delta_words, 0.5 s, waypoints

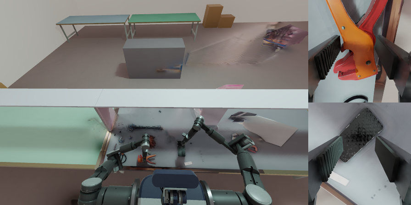R 248 1107 485, -10 99 10, 75 1 66, 45. L -120 1193 369, -9 98 -17, -4 -18 -98, 49. Camera 1238, -2 74 67, 100 3 0

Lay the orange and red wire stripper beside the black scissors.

R right 0 open 1 L left 7 up 7 away 6 tipaway 1 tipleft 1 close 43
